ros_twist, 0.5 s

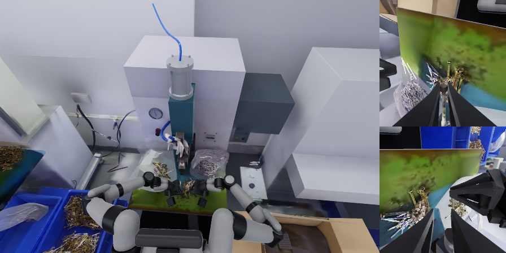R 357 -56 145, 4 68 -73, 3 73 68, 23. L 363 15 109, 3 -59 -81, -12 80 -59, 10. Camera -122 -59 1201, 69 2 -72, 3 -100 0

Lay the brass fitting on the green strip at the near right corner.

right_twist: {linear: {x: 0.000, y: 0.006, z: -0.006}, angular: {x: 0.00, y: 0.00, z: 0.00}}
right_gripper: {position: 0.024}
left_twist: {linear: {x: -0.042, y: -0.038, z: 0.003}, angular: {x: -0.12, y: -0.03, z: -0.24}}
left_gripper: {position: 0.003}
